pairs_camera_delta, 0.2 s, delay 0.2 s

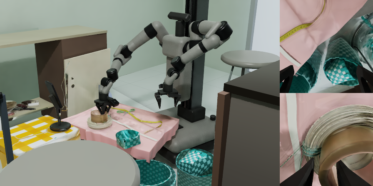R -212 123 1900, 0 94 34, -65 26 -71, 32. L 156 72 1787, 0 94 34, 97 -8 22, 89. Camera 832, 0 -94 -34

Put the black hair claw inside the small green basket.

R: position x=-5 y=-89 z=-23 rotation rx=+0.4 ry=+0.2 rz=-0.2 grip=+1 | L: position x=-85 y=-5 z=+61 rotation rx=+0.2 ry=+9.1 rz=+3.6 grip=-7
